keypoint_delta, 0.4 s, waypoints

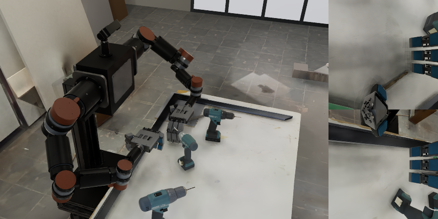R -116 1171 1335, -6 100 6, -83 -2 -56, 74, tips -100 -54 143, -122 -144 145, -95 -161 142, -67 -177 139. L 62 1274 1610, 7 99 -8, 8 -9 -99, 80, tips -102 53 142, -122 151 144, -93 166 143, -60 173 138. Camera 1294, 0 56 83, 100 0 0

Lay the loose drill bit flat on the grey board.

R500500500504500502496500498t500499500i500501500m500500500r500501500 L500503500500500494499501503t500500500i500499500m500499500r500499500
